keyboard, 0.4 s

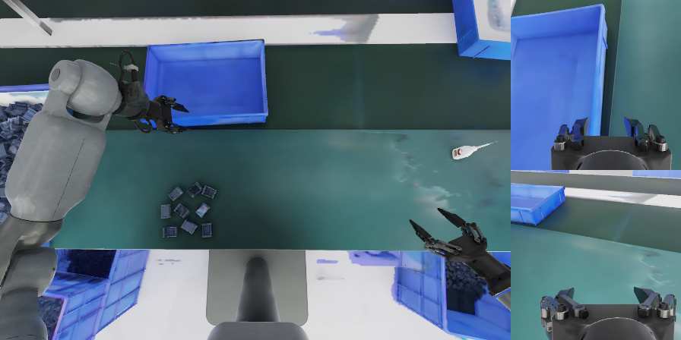R 457 569 2, -30 59 75, 94 3 35, 89. L -224 595 301, 36 90 25, 12 22 -97, 55. Camera 710, -1 97 22, 100 1 0

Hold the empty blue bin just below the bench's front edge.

L> d14 f5 w21 e3 j2 x1
